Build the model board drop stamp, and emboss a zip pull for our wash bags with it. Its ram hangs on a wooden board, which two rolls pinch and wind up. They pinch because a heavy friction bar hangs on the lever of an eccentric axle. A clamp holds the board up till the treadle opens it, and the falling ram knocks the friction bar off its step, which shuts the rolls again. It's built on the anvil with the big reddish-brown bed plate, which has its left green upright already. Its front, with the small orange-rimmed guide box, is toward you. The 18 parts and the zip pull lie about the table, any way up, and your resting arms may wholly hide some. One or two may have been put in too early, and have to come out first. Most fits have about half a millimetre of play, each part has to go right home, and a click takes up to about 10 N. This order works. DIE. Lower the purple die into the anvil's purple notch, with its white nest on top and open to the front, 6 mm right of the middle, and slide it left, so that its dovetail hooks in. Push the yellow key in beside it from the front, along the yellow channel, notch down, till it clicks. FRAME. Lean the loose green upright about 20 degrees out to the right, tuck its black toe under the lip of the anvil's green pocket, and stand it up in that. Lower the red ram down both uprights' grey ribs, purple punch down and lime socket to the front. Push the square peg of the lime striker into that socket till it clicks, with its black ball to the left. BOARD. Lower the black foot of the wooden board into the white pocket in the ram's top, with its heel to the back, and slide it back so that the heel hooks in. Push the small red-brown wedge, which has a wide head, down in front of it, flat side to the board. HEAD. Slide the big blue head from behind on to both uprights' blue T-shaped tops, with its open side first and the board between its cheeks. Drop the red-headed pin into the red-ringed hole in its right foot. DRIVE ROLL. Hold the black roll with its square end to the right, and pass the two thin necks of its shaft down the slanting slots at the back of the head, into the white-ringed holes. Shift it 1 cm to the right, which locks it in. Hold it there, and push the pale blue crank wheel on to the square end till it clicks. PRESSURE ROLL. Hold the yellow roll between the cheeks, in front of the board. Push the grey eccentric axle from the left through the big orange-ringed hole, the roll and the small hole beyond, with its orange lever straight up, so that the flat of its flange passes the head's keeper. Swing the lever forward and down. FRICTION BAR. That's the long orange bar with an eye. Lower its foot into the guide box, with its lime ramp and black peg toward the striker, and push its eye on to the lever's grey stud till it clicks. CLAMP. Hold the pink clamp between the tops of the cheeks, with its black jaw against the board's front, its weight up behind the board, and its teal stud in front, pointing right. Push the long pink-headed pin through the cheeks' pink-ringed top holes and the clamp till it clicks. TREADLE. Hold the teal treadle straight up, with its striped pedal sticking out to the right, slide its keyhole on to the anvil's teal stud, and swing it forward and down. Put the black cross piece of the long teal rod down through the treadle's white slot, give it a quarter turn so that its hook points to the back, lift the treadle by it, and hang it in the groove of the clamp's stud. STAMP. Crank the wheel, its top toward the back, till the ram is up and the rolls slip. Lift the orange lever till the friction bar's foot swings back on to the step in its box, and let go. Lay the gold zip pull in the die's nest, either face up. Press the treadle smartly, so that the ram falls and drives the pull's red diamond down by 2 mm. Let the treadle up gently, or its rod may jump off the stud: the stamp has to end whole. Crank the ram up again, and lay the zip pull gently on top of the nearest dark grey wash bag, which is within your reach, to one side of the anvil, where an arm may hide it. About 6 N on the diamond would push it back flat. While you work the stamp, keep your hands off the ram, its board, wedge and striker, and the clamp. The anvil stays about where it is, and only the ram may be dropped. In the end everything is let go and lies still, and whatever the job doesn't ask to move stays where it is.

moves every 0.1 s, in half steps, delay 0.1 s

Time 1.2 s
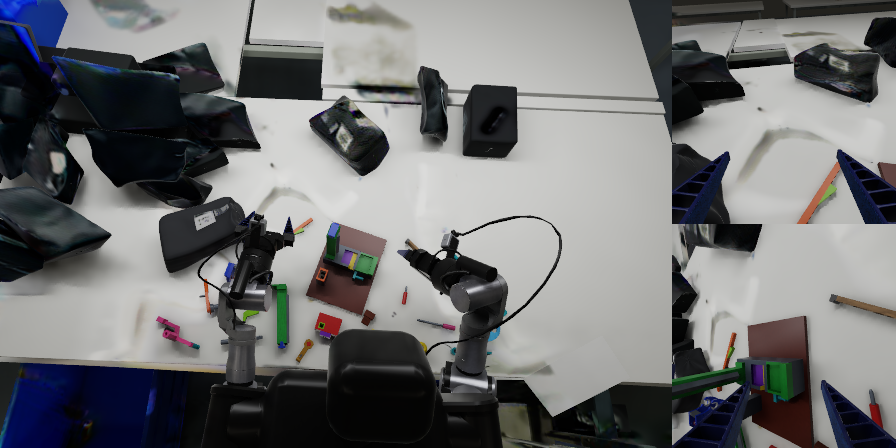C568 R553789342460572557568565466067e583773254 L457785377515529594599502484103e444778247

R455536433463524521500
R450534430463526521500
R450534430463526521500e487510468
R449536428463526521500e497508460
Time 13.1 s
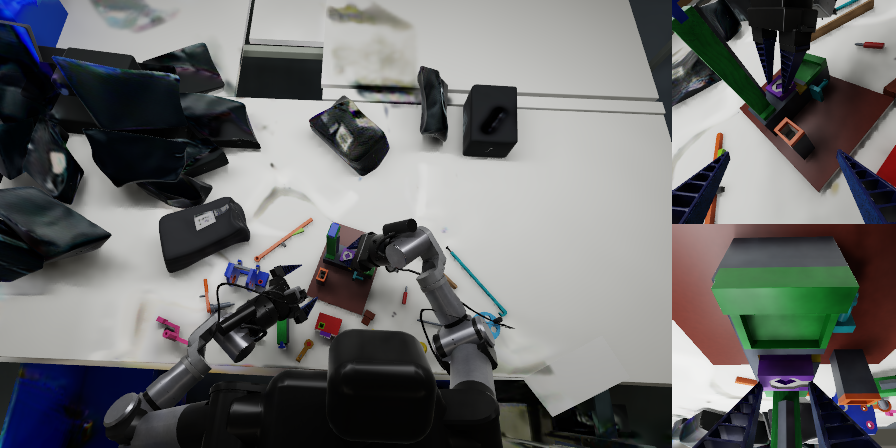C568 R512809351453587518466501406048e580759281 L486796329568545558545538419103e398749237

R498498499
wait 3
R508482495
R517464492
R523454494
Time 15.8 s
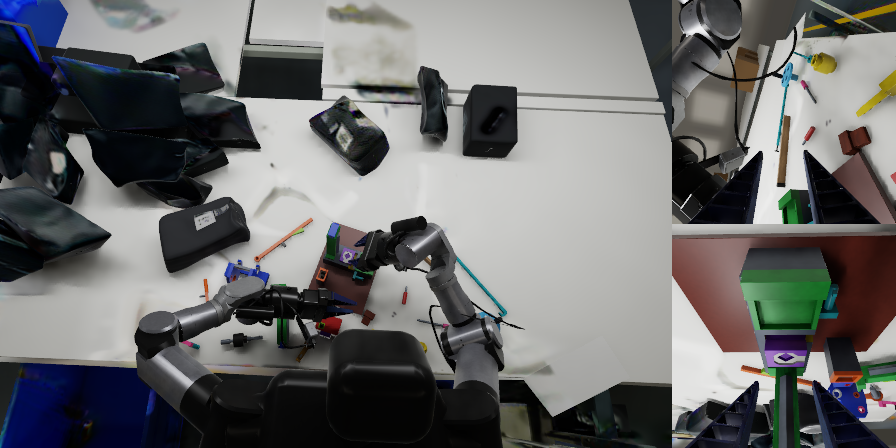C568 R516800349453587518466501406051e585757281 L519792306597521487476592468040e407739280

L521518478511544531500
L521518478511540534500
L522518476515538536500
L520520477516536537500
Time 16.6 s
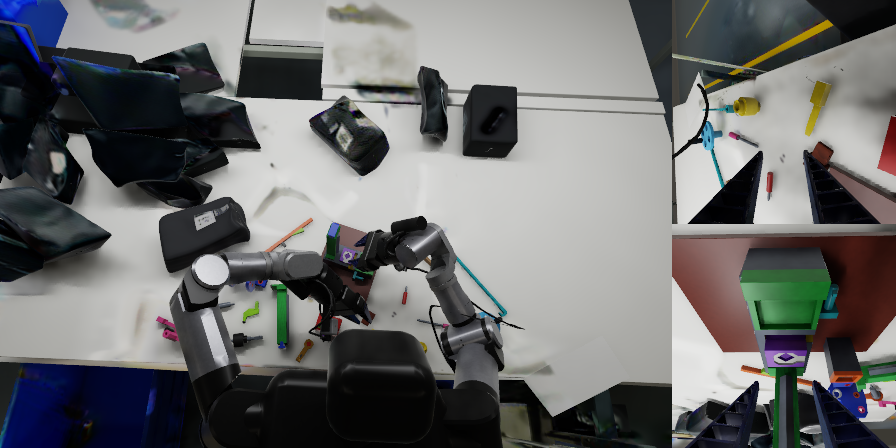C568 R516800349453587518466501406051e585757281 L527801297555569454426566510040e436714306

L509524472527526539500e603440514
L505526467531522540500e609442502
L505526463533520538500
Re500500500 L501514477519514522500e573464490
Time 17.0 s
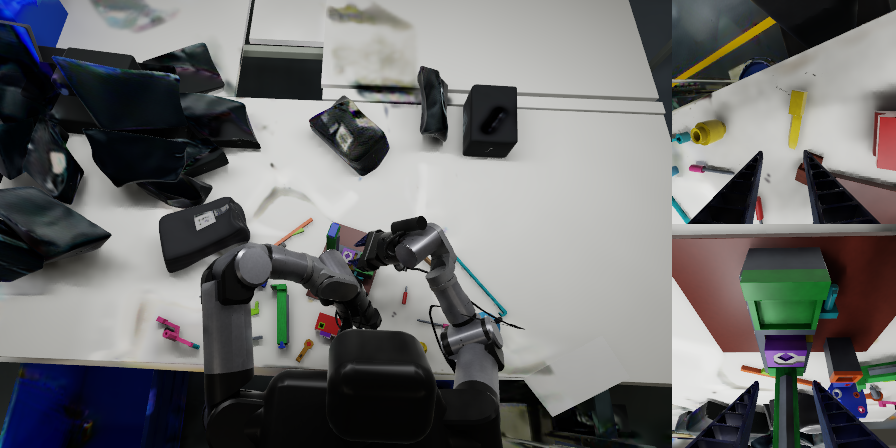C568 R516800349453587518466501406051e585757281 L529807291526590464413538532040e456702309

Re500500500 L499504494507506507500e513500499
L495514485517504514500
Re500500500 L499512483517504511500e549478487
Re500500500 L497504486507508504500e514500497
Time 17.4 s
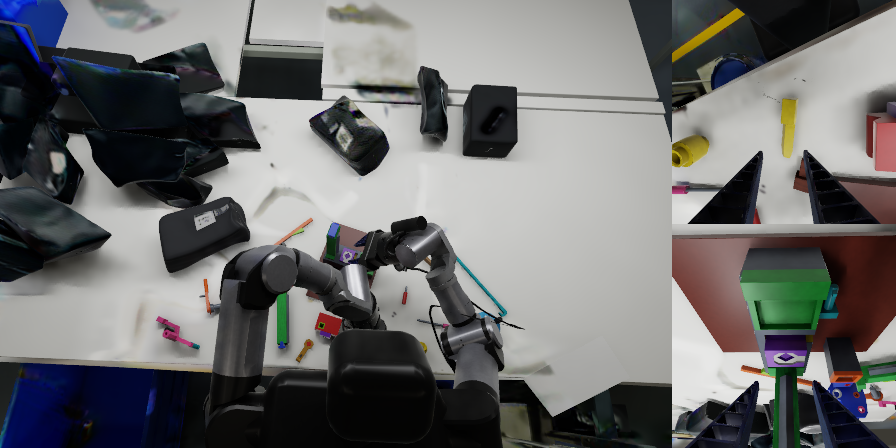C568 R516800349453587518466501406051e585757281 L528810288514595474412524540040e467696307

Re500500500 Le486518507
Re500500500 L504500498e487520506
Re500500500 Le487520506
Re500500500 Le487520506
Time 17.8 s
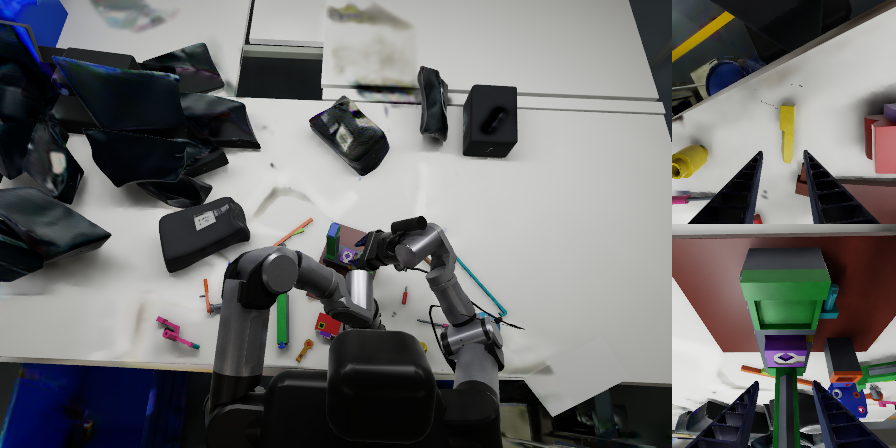C568 R516800349453587518466501406051e585757281 L528810287512596475412522542040e468698307

Re500500500 Le484522506
Re500500500 Le482524505
L497512486517504514500
Re500500500 L497512486517504514500e540502493
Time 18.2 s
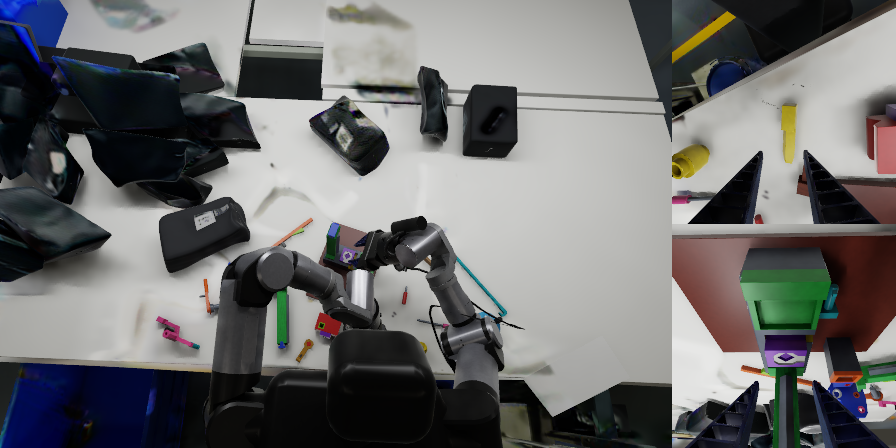C568 R516800349453587518466501406051e585757281 L528811287511597477411520542040e466701308

Re500500500 L499504487508508505500e504520501
Re500500500 Le477530509
L499508487514500504500
Re500500500 L498508489514500504500e517514496
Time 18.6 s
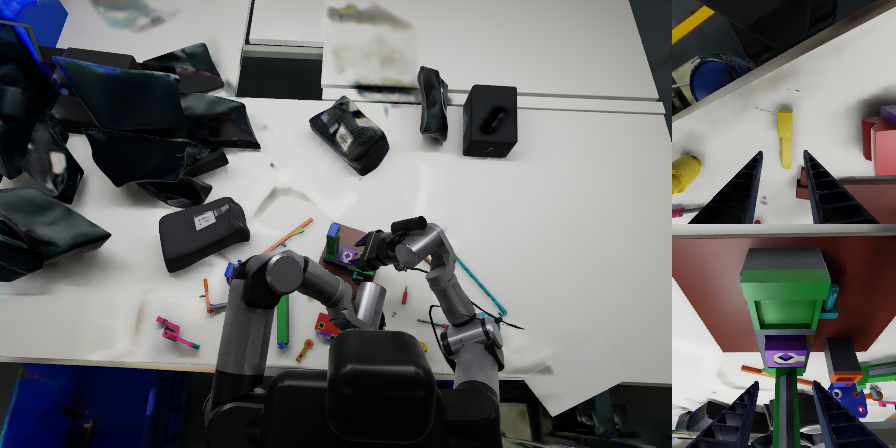C568 R516800349453587518466501406051e585757281 L527812285506599484411512545040e471702307

Re500500500 L499502490505506503500e497526505
Re500500500 Le480534509
L503508492517500504500
Re500500500 L501508491517500504500e519520496
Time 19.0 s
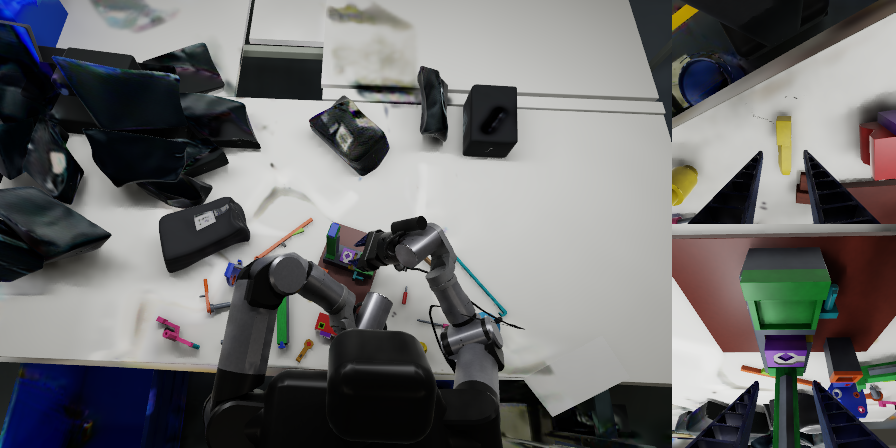C568 R516800349453587518466501406051e585757281 L527814283502599490412507546040e473704307

L498506484512504503500
Re500500500 L503502499507498500500e495528504
L503502492510502499500
L507500497508500498500
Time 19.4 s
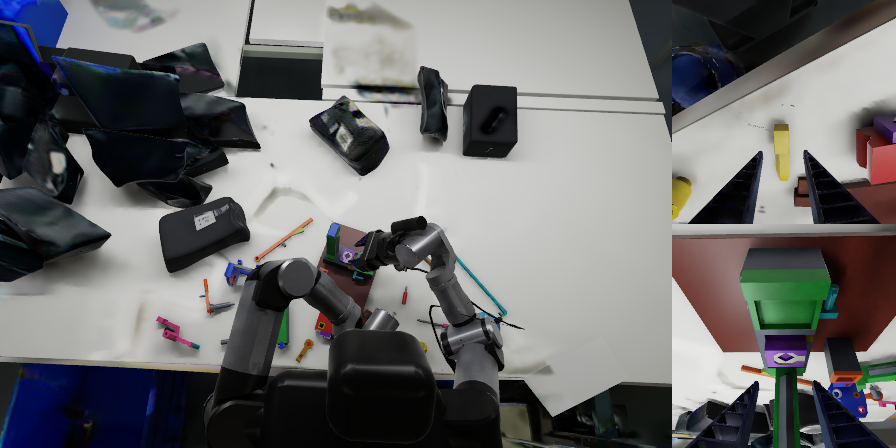C568 R516800349453587518466501406051e585757281 L525815281499600498412500547040e477707306

L507498497
L506498506
L506498506
L506498506
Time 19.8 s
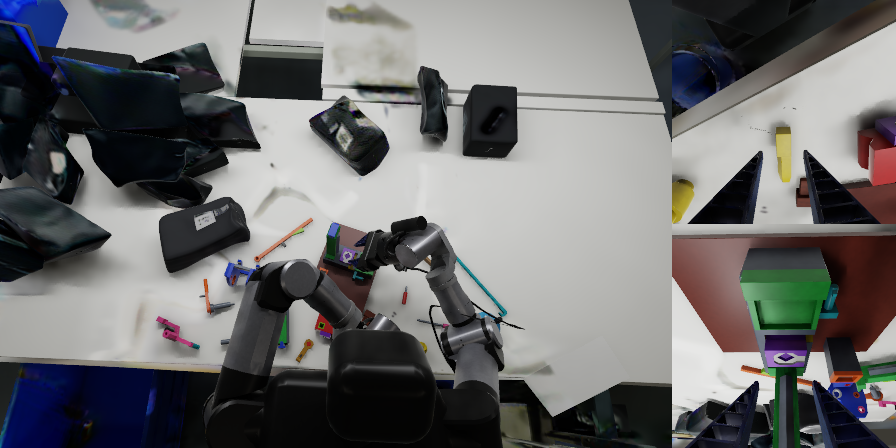C568 R516800349453587518466501406051e585757281 L525816280499600500412499548040e478708306

L508498503
L503498502
hold
hold
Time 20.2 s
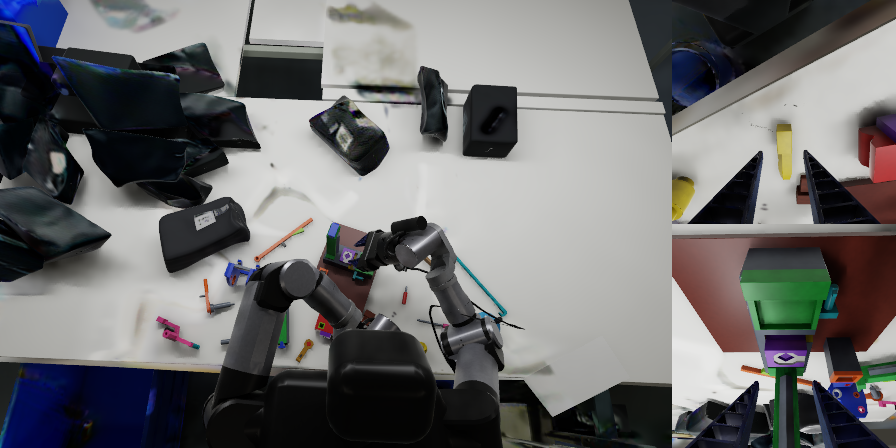C568 R516800349453587518466501406051e585757281 L526815281500600500412499548040e477708306

hold
hold
L504508505499500497500
L505516510499500494500
L502524508
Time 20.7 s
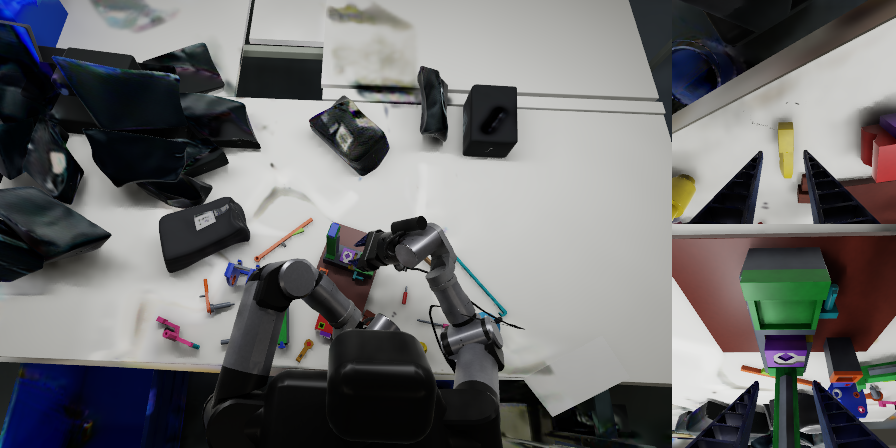C568 R516800349453587518466501406051e585757281 L527816281501600500412501548040e477710306

L498526503e486540503
L500524500e486544503
L501518496
L503514499
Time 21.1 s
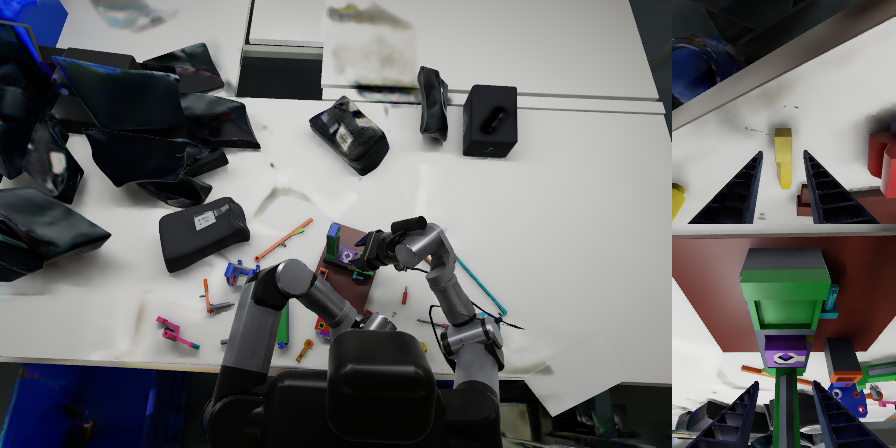C568 R516800349453587518466501406051e585757281 L527821282502600500412502547040e474716307

L501510498
L498512499e488528500
L500514500e486534500
L502514497
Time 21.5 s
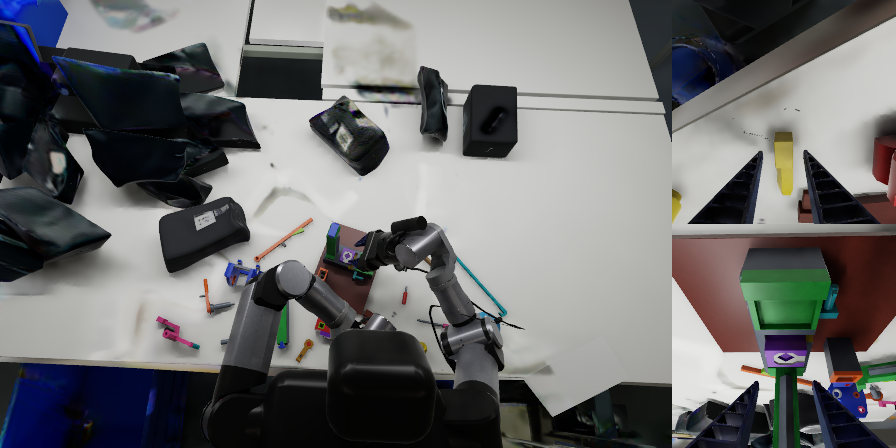C568 R516800349453587518466501406051e585757281 L527823282502600500412502548040e474719307

L502506501500500500460
L500502500500500500460
L500502500500500500474
L499502497500500500484
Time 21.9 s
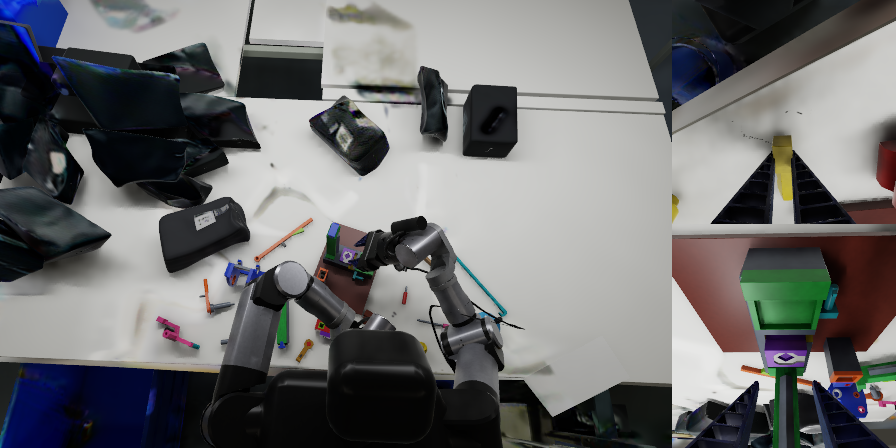C568 R516800349453587518466501406051e585757281 L527824282502600500412502547017e473721306

L498502499500500500484
L500502500500502500485
hold
hold
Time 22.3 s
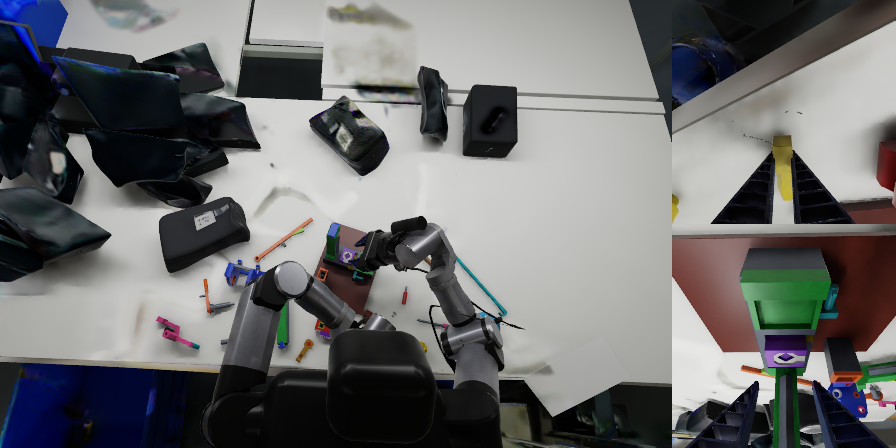C568 R516800349453587518466501406051e585757281 L527824282502600500412502548016e473721306

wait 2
L498488499
L498474499
R504496501492512505500 L504460505
R510494499485522512500 L509454508501500498490
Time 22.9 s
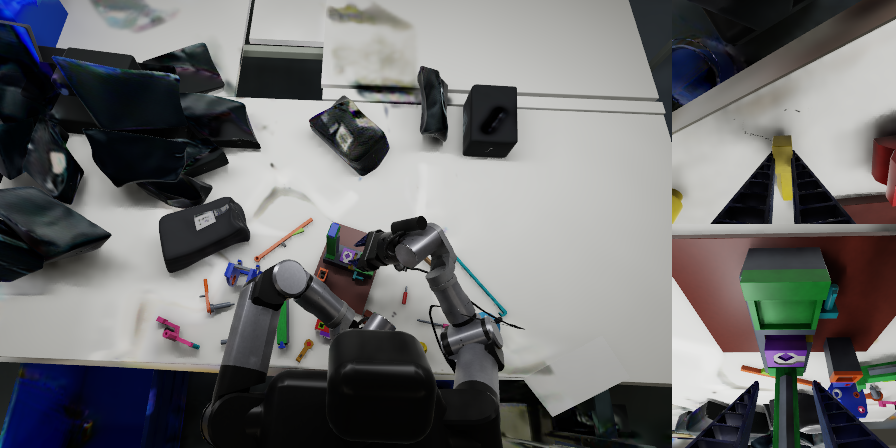C568 R517800349453587518464500407051e585757281 L527821282502600500412502548016e472720307

R514492500477532516500 L507458519502500497490e481482507
R517494499474538519500 L502464525502500497490e477486506
R517494499472538520500 L498476529502498497490
R519498496472538520500 L492484531501496498490
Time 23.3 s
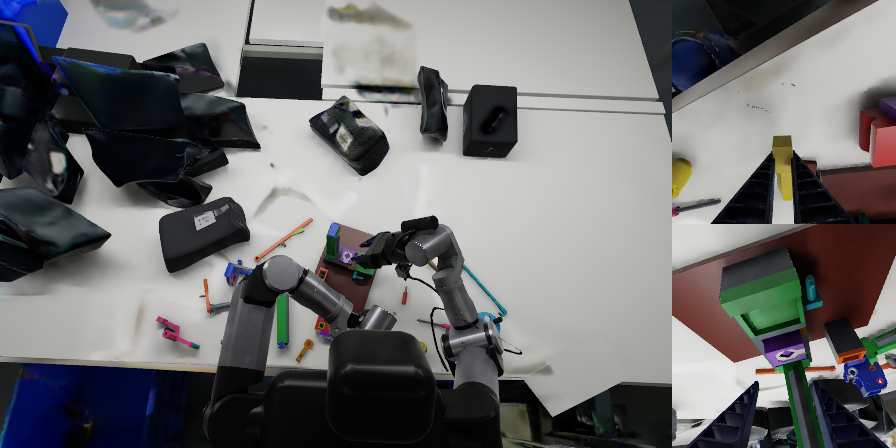C568 R519798349447583515445480419051e585759279 L528814286504600501412503547016e469716308

R518496498471540519500 L489490536
R518496498470538521500 L490492537502496501490
R520492499471538522500 L489494538
R523494498470538521500 L488494537502496501490
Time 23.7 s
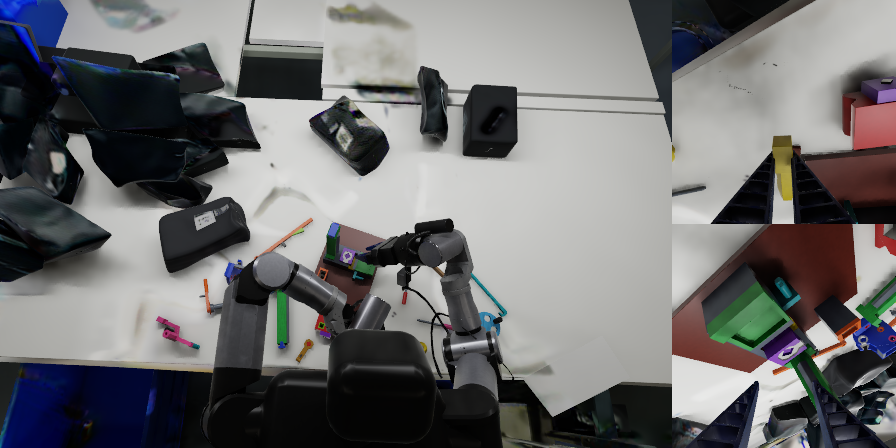C568 R523797348439578514430455444051e586762275 L525812293504600502411502545016e465714309

R522494495470536521500 L488496537
R523492498470536521500 L487498535500496500490
R525494498470538521500 L486496536500494500490
R524492496470538521500 L484494535
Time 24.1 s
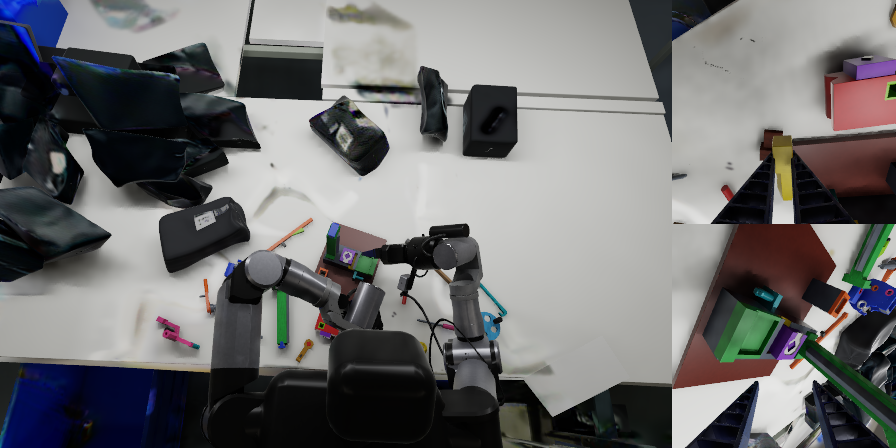C568 R528796348432571515427435477051e587764271 L523811301503600503410502543016e461713309

R526496493470536521500 L483494537499496502490
R527500491470536521500e519508472 L485494538499494502490
R527508491470536521500e518510469 L485492538
R530514491469534518500 L483492534500496500490
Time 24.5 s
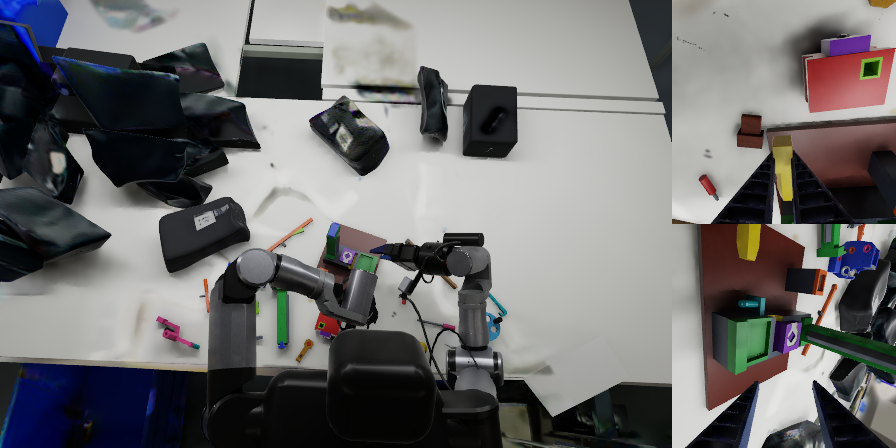C568 R533795346426564519437423512051e588767265 L519810308502600503409501540016e457711310

R525516490468536520500 L481492533497494501490
R523520491468536520500 L483492534
R519526489468534520500 L480494537500494500490
R518526490470536521500 L479498536
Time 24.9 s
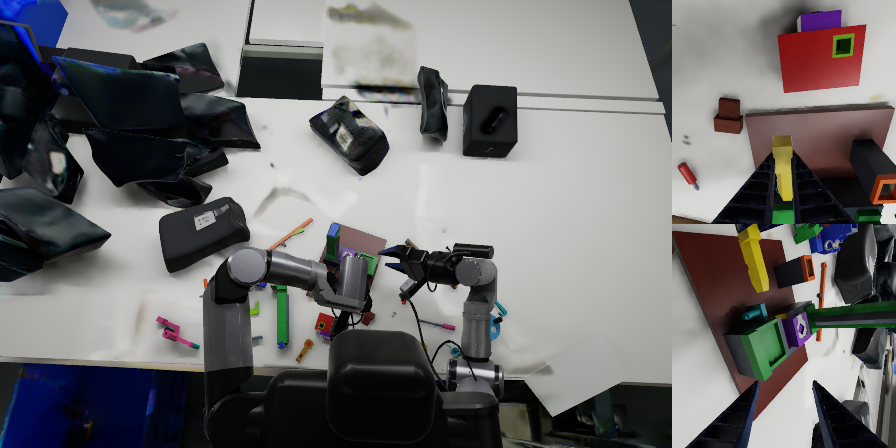C568 R538799344422558524456423545051e588770259 L515809315501600502407500538016e453711310

R517524492474532519500 L480506530497496501490
R515520491476526515500e499508473 L481514526
R512512496483518511500e504504483 L486514517497496501490
R508510495488512507500 L489512510
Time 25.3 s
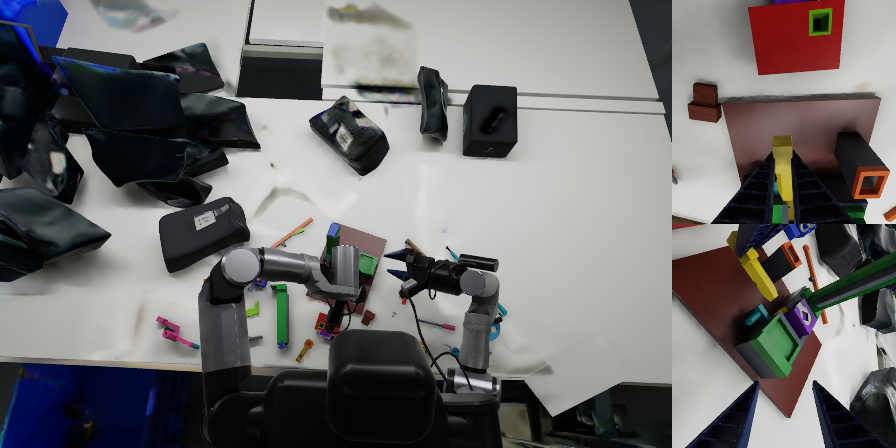C568 R541803343421554530477429566051e586772254 L511811321501600501407501536016e450711309

R503504499495506504500 L497506505
R500502500
hold
hold
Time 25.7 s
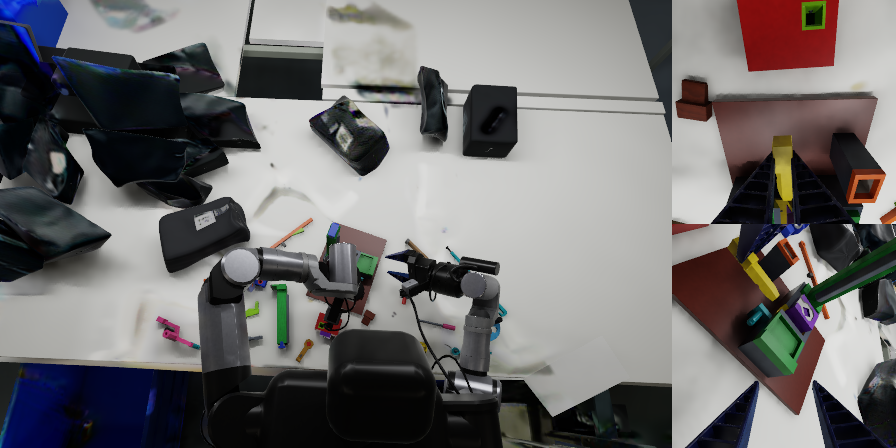C568 R542804342421553531481431570051e586773252 L510812322501600501406500534016e450712309

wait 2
L502502504
L506502509500502500490
L507502512
L508502513502502501490
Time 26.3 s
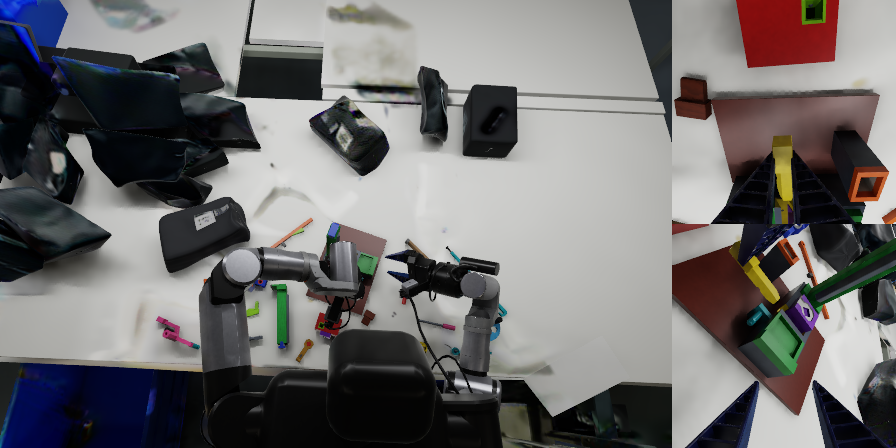C568 R542804342421553531481431570051e586773252 L511812323501600501406500535016e451712309

L506502509
L502500504
hold
L501498506
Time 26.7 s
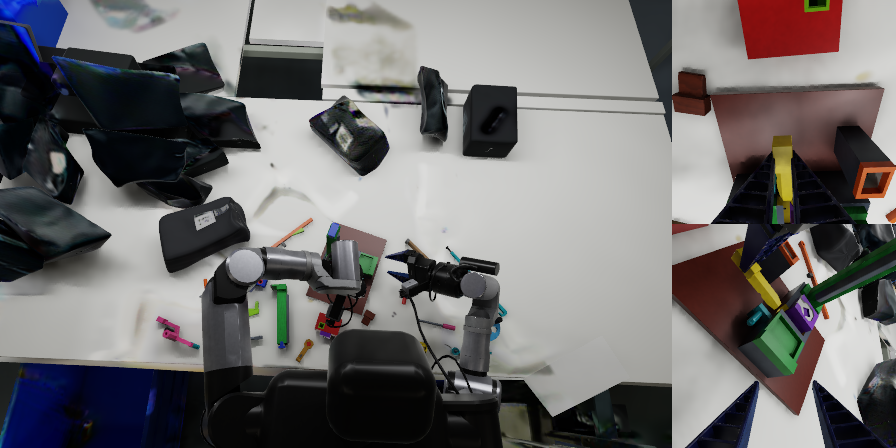C568 R542804342421553531481431570051e586773252 L512813324501600501407500536016e452713310

L502498508
L503498507
L504498505
L504498505
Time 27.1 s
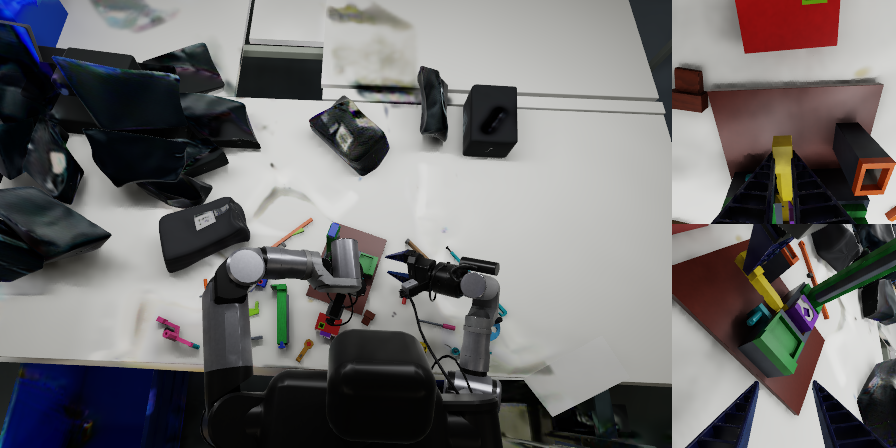C568 R542804342421553531481431570051e586773252 L512813326500600501407500536016e452713310

L503498507
L503498507
L503498507
L504498505
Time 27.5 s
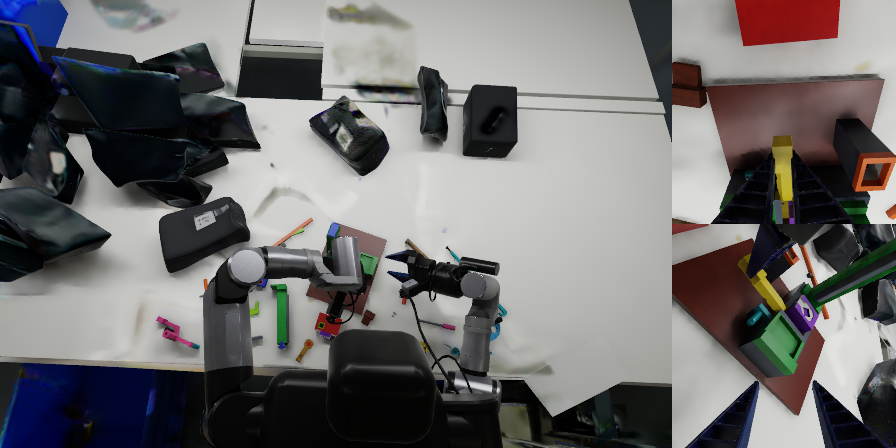C568 R542804342421553531481431570051e586773252 L512813327500600501407500536016e453713310

L506498506
L506498506
L503498507
L502498504
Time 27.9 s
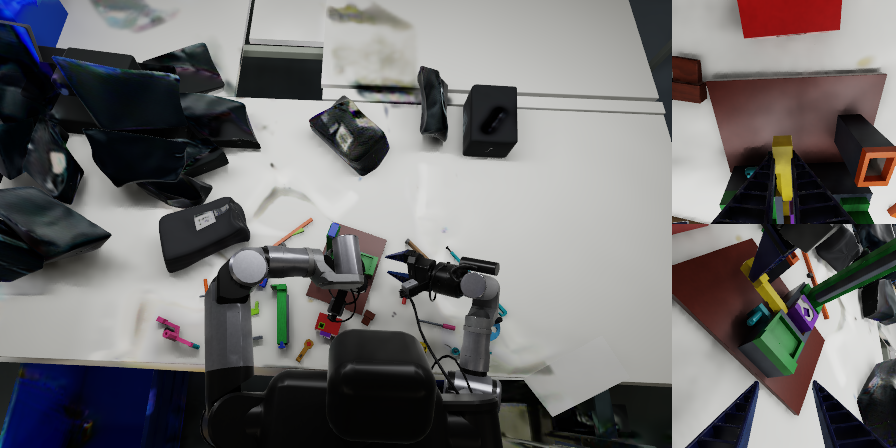C568 R542804342421553531481431570051e586773252 L513813328500600501407500536016e454713310

hold
hold
hold
L503500507
L506500516
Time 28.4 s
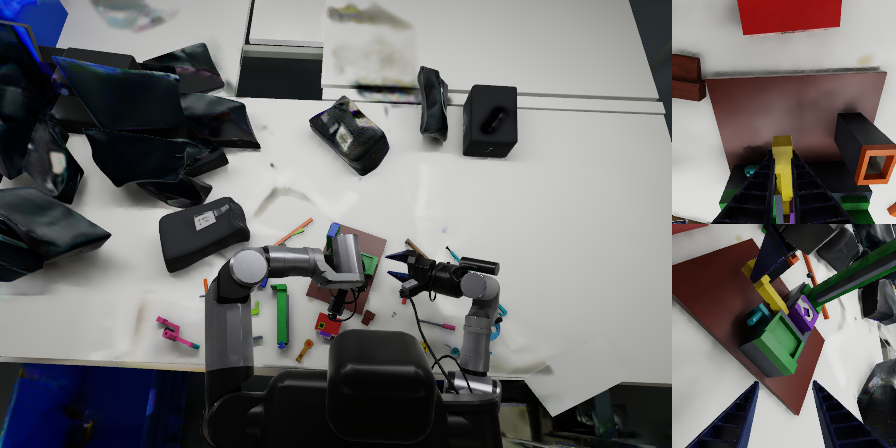C568 R542804342421553531481431570051e586773252 L513812329500600501407500536016e454714310

L504500512
L505500510
L506500513
L505500510
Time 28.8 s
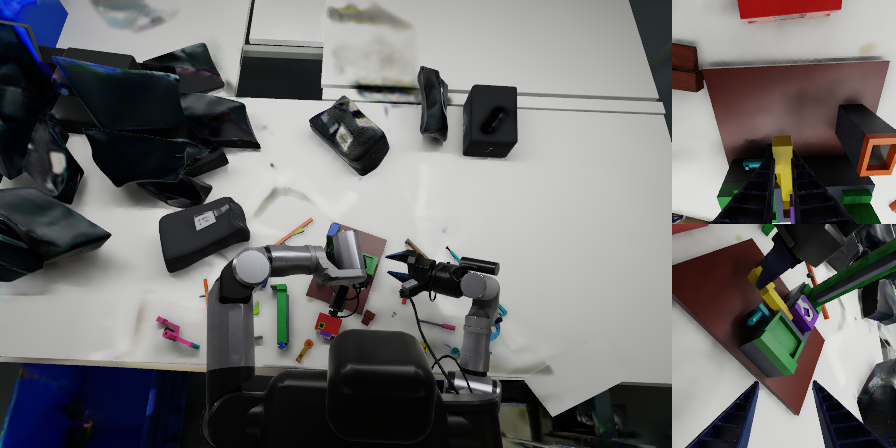C568 R542804342421553531481431570051e586773252 L514812331500600501407500536016e455714310

L504500512
L506500513
L505500510
L505500510
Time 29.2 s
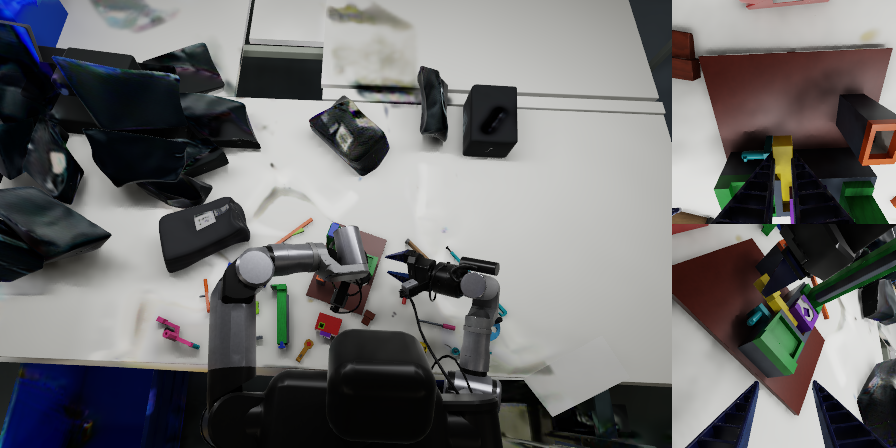C568 R542804342421553531481431570051e586773252 L515812334500600501407500536016e457715309

L504500512
L504500512
L505500510
L507500512
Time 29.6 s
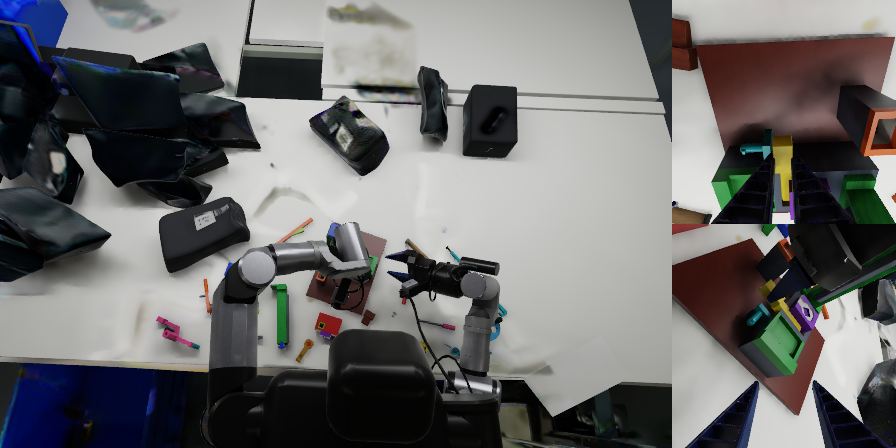C568 R542804342421553531481431570051e586773252 L516812336500600501407500536016e458715309

L506500513
L503500507
hold
hold
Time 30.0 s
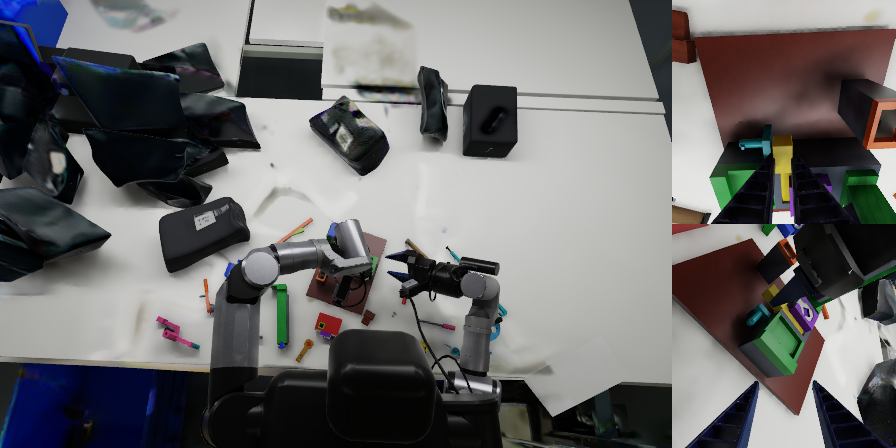C568 R542804342421553531481431570051e586773252 L516812337500600501407500536016e460716309

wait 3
L501500503500500500514
L501500503500500500512
L502500501500500500509
hold
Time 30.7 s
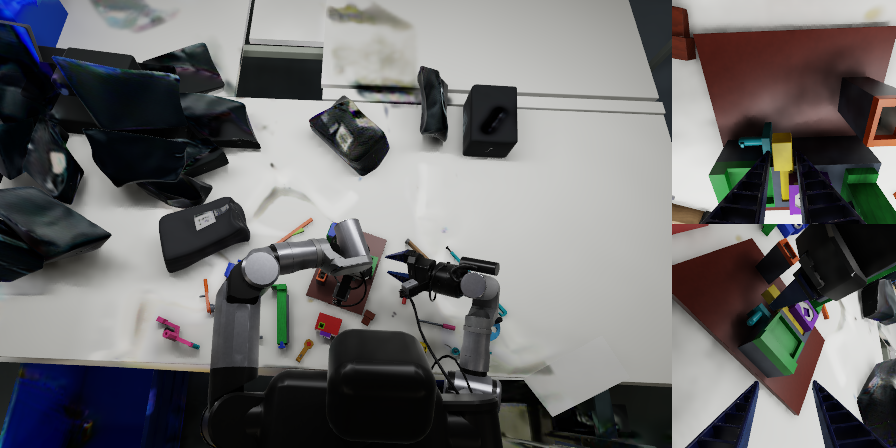C568 R542804342421553531481431570051e586773252 L516812338500600501407500536027e460716309

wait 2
L500480500
L500460500
L502446501
L500448500
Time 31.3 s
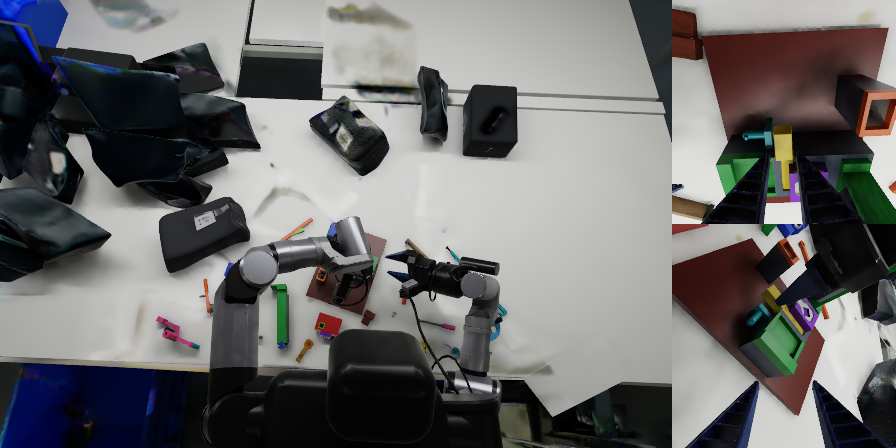C568 R542804342421553531481431570051e586773252 L516808338500600501407500536027e459713309

L484458492498496499500
L469468485498492499500
L436478470497486501530
L413482458496482499530
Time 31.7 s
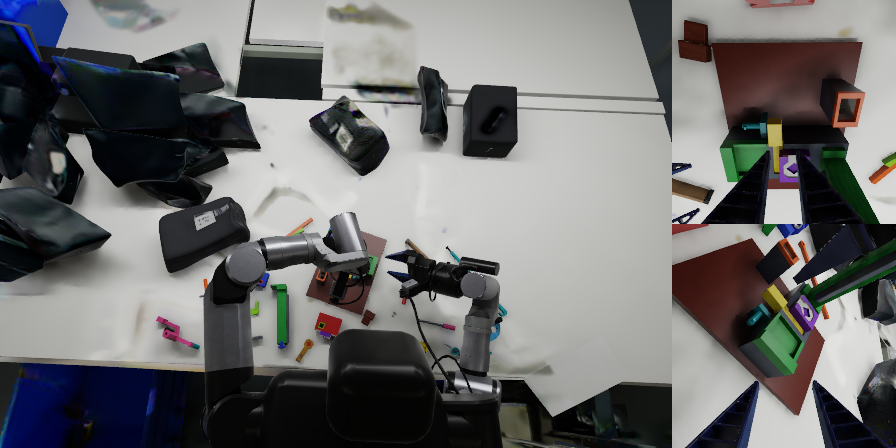C568 R542804342421553531481431570051e586773252 L512800336501600500405500532032e452708309

L399498453497480501518e406466484
L401514450497482501500e412476478
L407520452497484501500
L412524455497482501500
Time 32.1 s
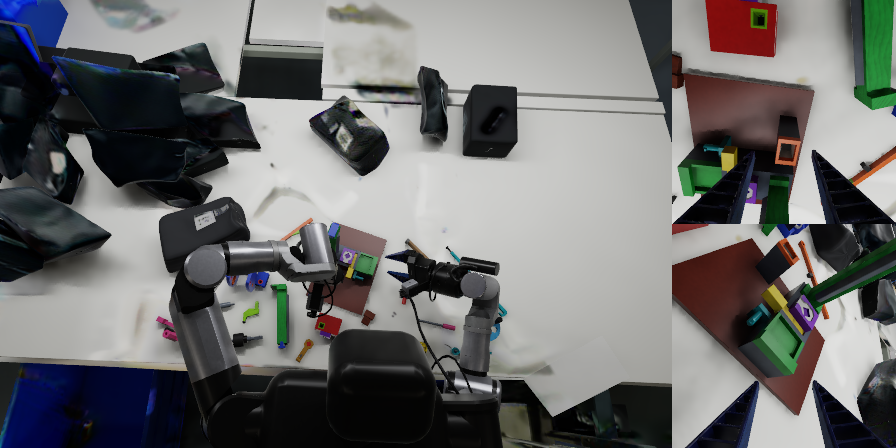C568 R542804342421553531481431570051e586773252 L493800327501600499402501518056e434703306

L408530450499480502500
L404532449500478500500
L416530450500480500500
L429526456499484502500
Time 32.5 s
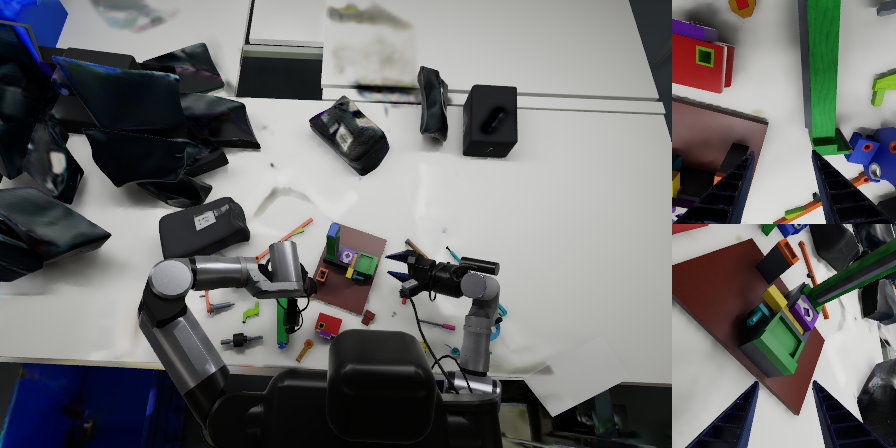C568 R542804342421553531481431570051e586773252 L474805319501600500400501502056e419702299

L454520468498490499500
L469518478498492499500
L486510488
L494504494e492512495
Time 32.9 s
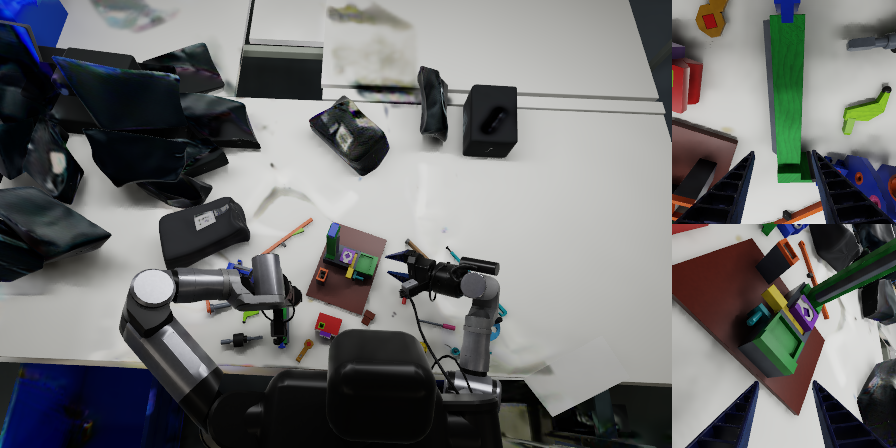C568 R542804342421553531481431570051e586773252 L466809314502600500400502495056e412703294

Le495510497
hold
hold
hold
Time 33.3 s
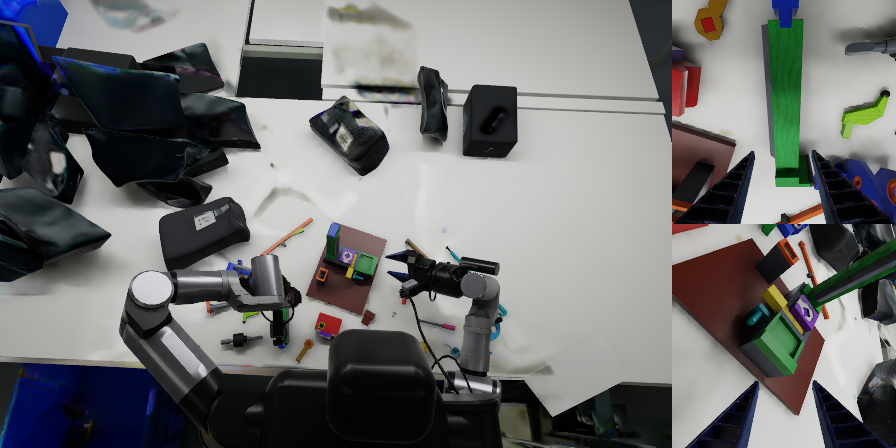C568 R542804342421553531481431570051e586773252 L466809313502600499400502495056e411704294

L500518500
L500534500501502503500
L499538497
L501532498
L500526500
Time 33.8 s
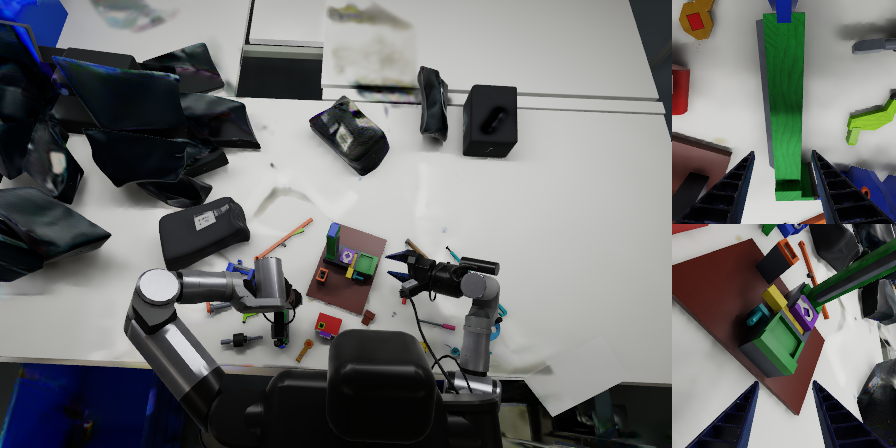C568 R542804342421553531481431570051e586773252 L466815314501600500400501496056e412707295

L500520500e498524499
L500518500e497524498
L502514501
L500512500
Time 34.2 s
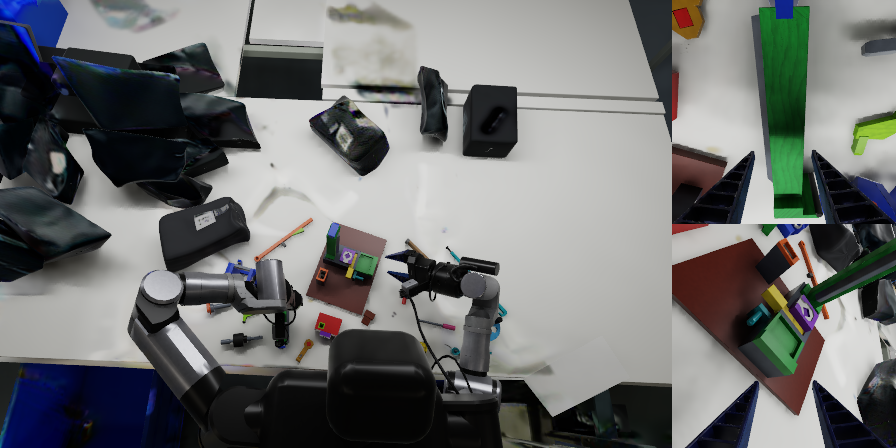C568 R542804342421553531481431570051e586773252 L466819314500600500400500496056e413711295

L502514501
L503514499
L501510498500500500460
L498504499500500500460
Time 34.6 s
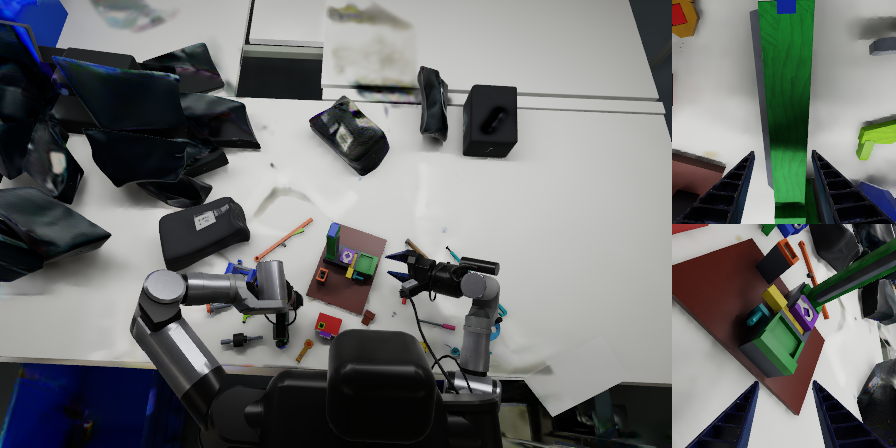C568 R542804342421553531481431570051e586773252 L466821314501600500400501496050e413712296

L498502499500500500460
L499502497500500500466
L499502497499500502466
L498502499497500501466
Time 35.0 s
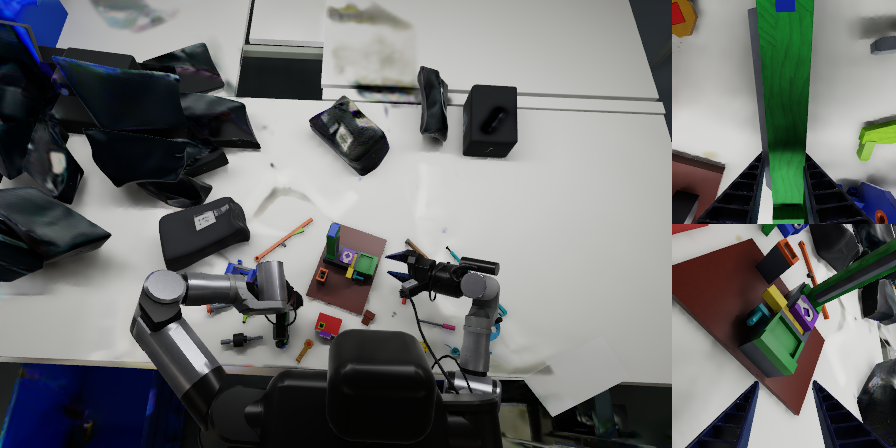C568 R542804342421553531481431570051e586773252 L466821314501600500400501496035e413713296

hold
hold
hold
hold
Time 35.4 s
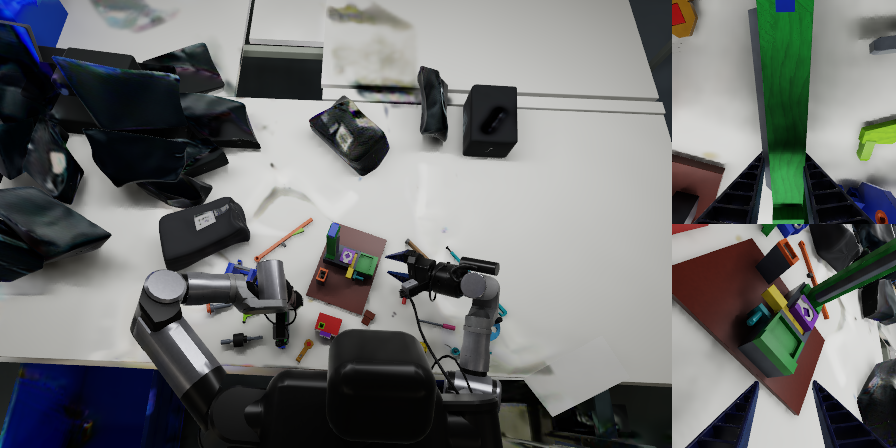C568 R542804342421553531481431570051e586773252 L466821314500600499400500496035e413712296

L498488499
L498474499
R504500501503498499500 L529460495499496490490
R510500499507496500500 L559452493500492478490
R514498500509494501500 L594450487495488463490
